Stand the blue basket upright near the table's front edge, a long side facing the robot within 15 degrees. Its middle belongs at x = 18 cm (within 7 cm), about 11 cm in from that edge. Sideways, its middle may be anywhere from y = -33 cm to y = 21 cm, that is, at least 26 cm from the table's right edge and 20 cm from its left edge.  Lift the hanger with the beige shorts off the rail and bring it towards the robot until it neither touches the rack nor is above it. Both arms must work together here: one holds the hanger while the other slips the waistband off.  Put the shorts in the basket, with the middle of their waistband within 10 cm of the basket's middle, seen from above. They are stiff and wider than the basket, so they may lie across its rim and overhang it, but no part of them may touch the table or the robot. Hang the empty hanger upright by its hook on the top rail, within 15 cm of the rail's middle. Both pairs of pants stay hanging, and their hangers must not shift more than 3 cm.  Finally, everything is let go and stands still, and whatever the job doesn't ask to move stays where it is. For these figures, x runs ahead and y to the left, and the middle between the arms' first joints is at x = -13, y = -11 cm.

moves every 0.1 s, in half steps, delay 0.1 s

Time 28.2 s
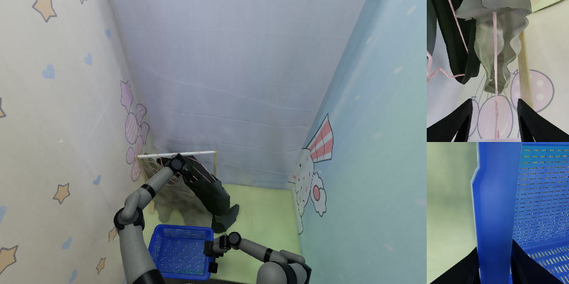C545 R487811347474596503404474507033e573729306 L436728429454582534440500420044e426668328

R506504502500500500514
R506502502
hold
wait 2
R510472501 L494510504
R516442499 L489520509500498500500
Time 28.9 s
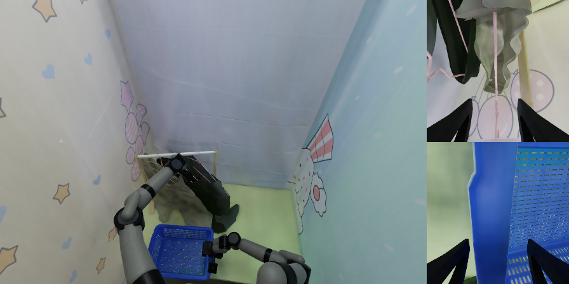C545 R487810346473596502404473506057e573728306 L436728430454582535440500420044e426668329

R520428503500502500500 L486528507
R526432502500508496500 L488530507
R532434500500514496500 L489528509
R530436498500514496500 L487526509
R534438496500518496500 L489526509
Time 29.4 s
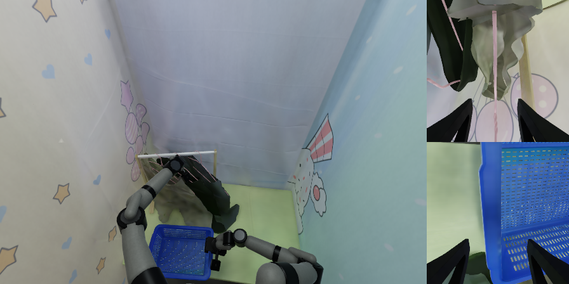C545 R491794346472596504405472510057e581719304 L432734432454582534441500420044e427671330

R536436494500524496500 L491524509
R534442492498524498500 L492522507
R533444490498524498500 L492520507
R533444490498526496500 L494518506
R529444490498522496500 L494514504
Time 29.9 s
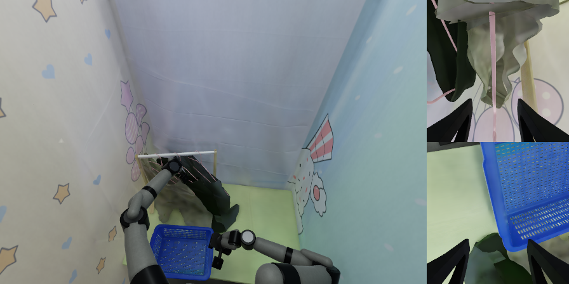C545 R497778344473596510408471528057e588708299 L429739434454582534441500420044e428674332

R521470491498514496500e510448493 L498510502
R520478493498512498500e506446496 L498506502
R516472499500512500500 L498506502
R510466507502514504500 L498506502
R500470500500510506500 L498506502
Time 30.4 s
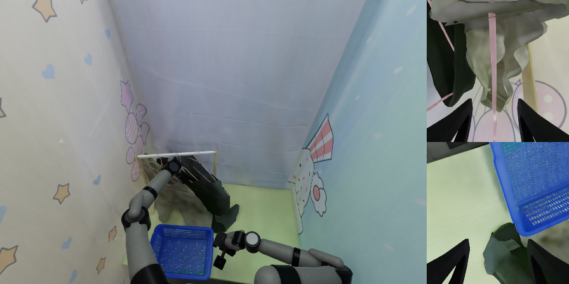C545 R503771342478597511411475539057e592696296 L428741435454582534441500420044e428676332

R502478500500510504500e500458498 L498506502
R502480504502508504500e496454500 L500504502
R500480504504506504500 L500504500
R503484508502508504500 L500502500
R500486502500506504500 L500502502
